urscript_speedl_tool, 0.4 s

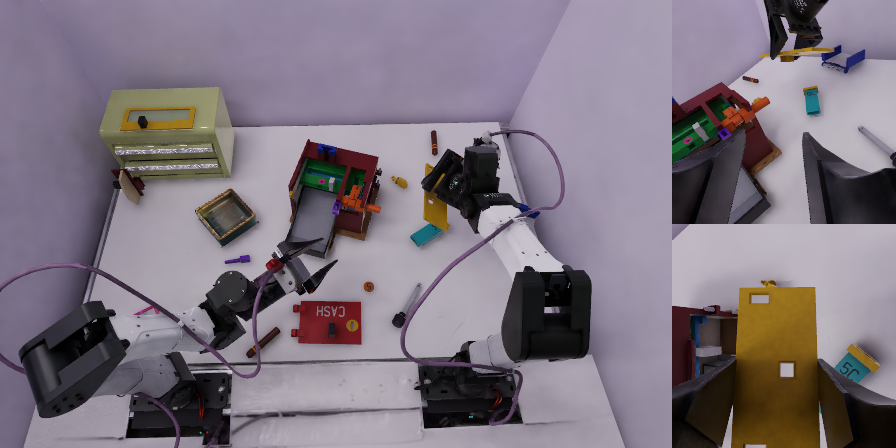R 249 801 580, -9 60 79, 86 45 -24, 62. L -12 736 372, 82 -17 55, 57 27 -77, 48. Camera 958, 1 86 51, 100 -1 0

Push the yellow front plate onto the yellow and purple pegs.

speedl(in_tool([-0.052, -0.072, -0.070, 0.30, -0.16, 0.07]), a=5) # right
rq_move(195) # right
speedl(in_tool([0.011, 0.024, 0.007, 0.07, 0.05, -0.30]), a=5) # left
rq_move(116) # left
